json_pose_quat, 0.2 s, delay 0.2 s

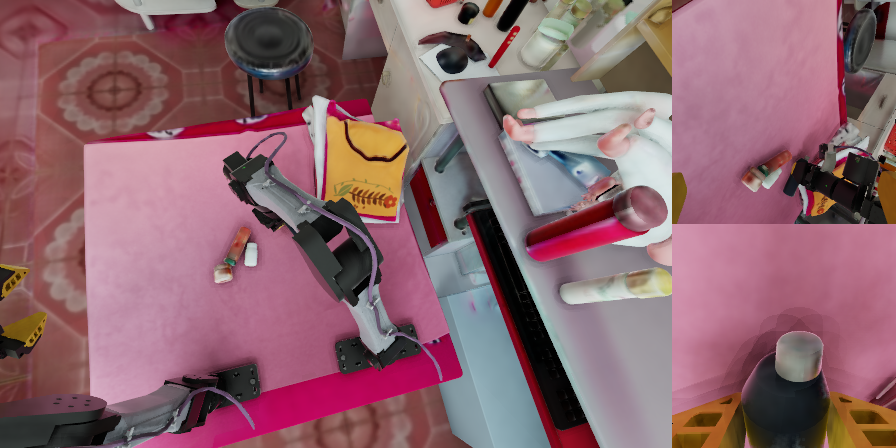R 363 -38 19, 3 -29 -96, 41 -87 27, 35. L 235 408 204, 66 -37 -65, 61 -25 75, 93. Camera 87 -19 776, 29 -17 -94, -22 -97 11
{"right": {"position": [0.363, -0.038, 0.019], "rotation": [0.145, 0.967, 0.209, -0.017], "gripper": 0.035}, "left": {"position": [0.235, 0.408, 0.204], "rotation": [0.369, 0.766, 0.490, 0.194], "gripper": 0.093}}

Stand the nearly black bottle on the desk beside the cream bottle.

{"right": {"position": [0.350, -0.037, 0.065], "rotation": [0.138, 0.972, 0.188, 0.001], "gripper": 0.000}}
